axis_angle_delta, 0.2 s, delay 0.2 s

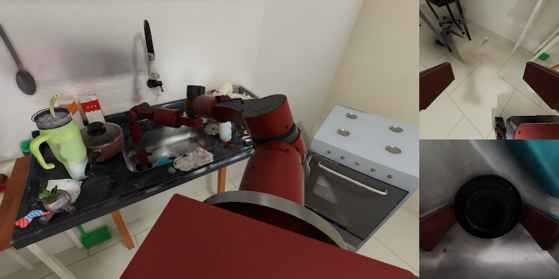R 627 -631 -118, 0 0 -100, -74 68 0, 80. L 470 416 -129, 76 -1 -65, 0 -100 2, 92. Base. Head -69 37. Camera 52 -54 606, 28 -75 -60, -93 -36 1

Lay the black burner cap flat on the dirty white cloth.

right position: -0.3 0.1 1.6; rotation: -0.32 0.93 0.18 0.4; gripper: 3.9
left rotation: 0.22 -0.79 -0.58 0.1
base: 0.0 0.0 0.0
head: 0.1 -0.1
